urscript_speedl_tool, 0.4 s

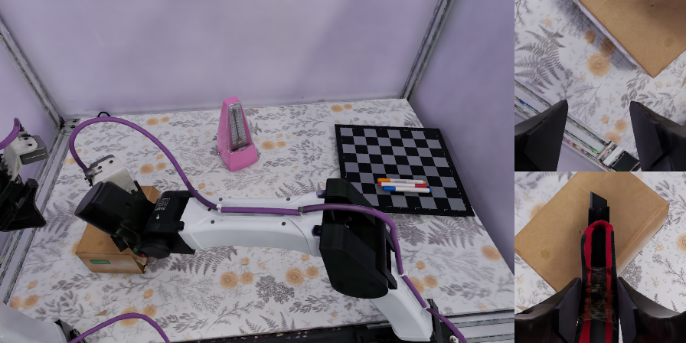R -256 567 342, -54 57 62, 75 1 66, 35. L -436 534 355, 42 82 39, 69 0 -73, 59. Camera 717, 0 77 64, 100 1 0

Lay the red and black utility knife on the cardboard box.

speedl(in_tool([-0.001, -0.041, 0.116, -0.01, -0.01, -0.01]), a=5) # right
rq_move(255) # right
speedl(in_tool([0.000, 0.000, 0.000, 0.00, 0.00, 0.00]), a=5) # left
rq_move(72) # left
